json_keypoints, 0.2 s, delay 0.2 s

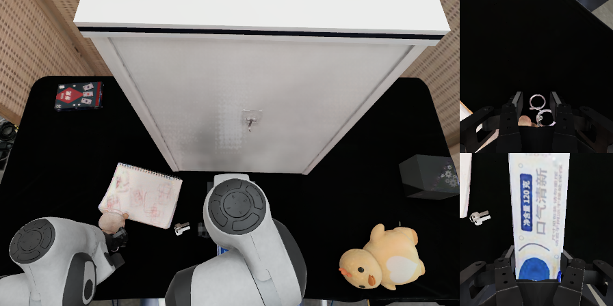R 410 -11 154, -1 1 -100, 11 -99 -1, 49. L 355 303 18, 0 0 -100, -66 75 0, 36. Camera 351 -9 800, 37 2 -93, 8 -100 1
{"right": {"points": [410.3, -12.1, 273.9, 406.0, 23.6, 154.3, 413.2, -44.9, 153.5]}, "left": {"points": [354.9, 302.9, 138.2, 336.4, 323.5, 18.2, 373.7, 281.7, 18.3]}}

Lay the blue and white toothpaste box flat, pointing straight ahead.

{"right": {"points": [410.4, 7.2, 202.5, 410.1, 21.6, 82.5, 411.8, -7.4, 82.5]}, "left": {"points": [355.7, 304.1, 136.2, 337.5, 324.4, 16.1, 374.4, 283.1, 16.3]}}
